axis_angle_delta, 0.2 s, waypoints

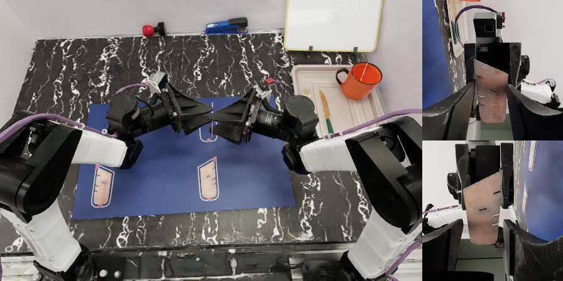R 329 -2 145, 34 94 -3, -4 -2 -100, 53. L 356 22 145, 43 -90 -1, 2 -1 100, 39. Camera 2 -1 702, 44 2 -90, 2 -100 -1

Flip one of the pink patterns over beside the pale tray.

right gripper: 4.6
left position: 0.0 0.0 0.0; rotation: 0.31 0.37 0.88 0.1; gripper: 3.4
